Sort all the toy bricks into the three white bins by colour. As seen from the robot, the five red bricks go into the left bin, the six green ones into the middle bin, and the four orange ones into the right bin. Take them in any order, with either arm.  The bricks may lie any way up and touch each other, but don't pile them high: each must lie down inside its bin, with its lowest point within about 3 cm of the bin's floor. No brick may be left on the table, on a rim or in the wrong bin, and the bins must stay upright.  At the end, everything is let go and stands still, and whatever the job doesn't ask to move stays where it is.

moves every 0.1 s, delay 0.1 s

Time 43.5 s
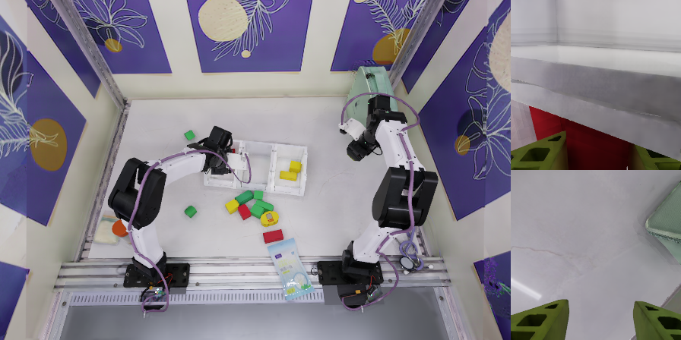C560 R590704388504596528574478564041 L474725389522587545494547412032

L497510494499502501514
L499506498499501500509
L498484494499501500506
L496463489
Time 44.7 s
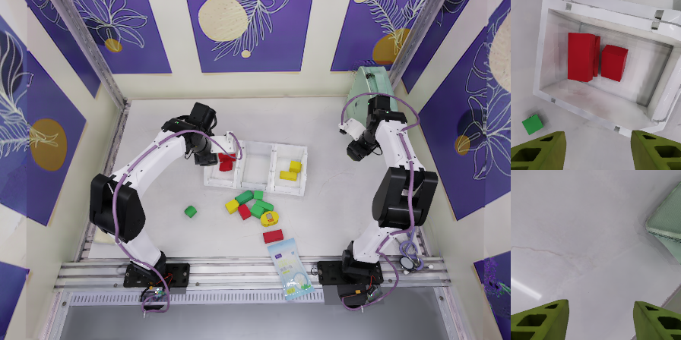C560 R590704388504596528574478564041 L462698383514593535518532407041

L490490487490491499500
L495492487492495499500
L498495488494497499500
L499495489495497499500
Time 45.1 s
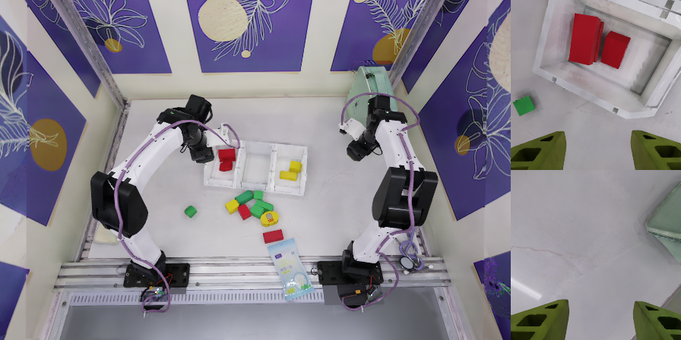C560 R590704388504596528574478564041 L459695382511595530526526407041

L499495491495497499500
L499495491496498499500
L500495493496498500500
L499497494497499500500
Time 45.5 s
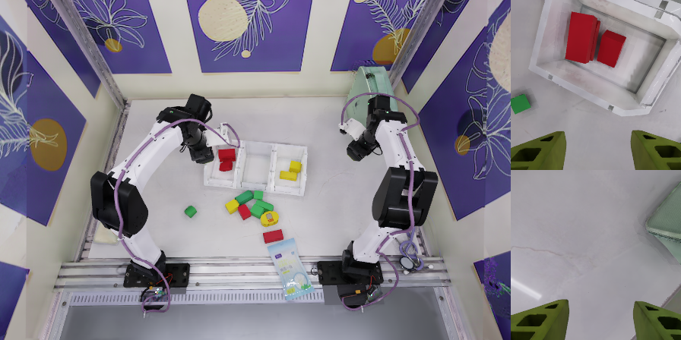C560 R590704388504596528574478564041 L459694381512595528528524407041

L499498496
L500500497
hold
hold
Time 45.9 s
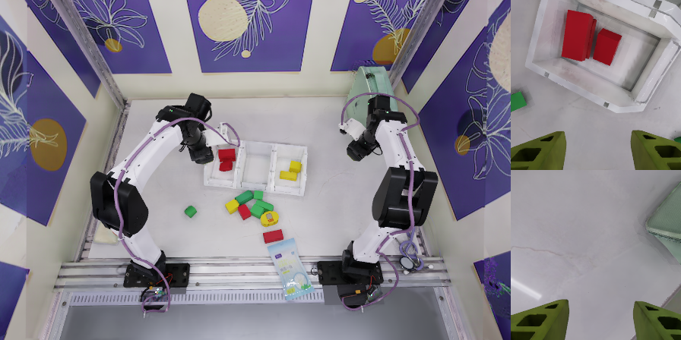C560 R590704388504596528574478564041 L459694380511596526529522407041

hold
hold
L505499490502505503540
L510497478503511505540
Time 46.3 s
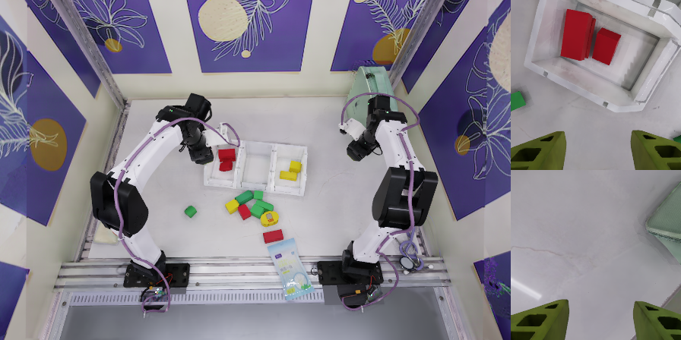C560 R590704388504596528574478564041 L459694380511596526529522407050

L523502460501522510527
L535505446501532514507
L542511441499542516500
L541519439496547519500
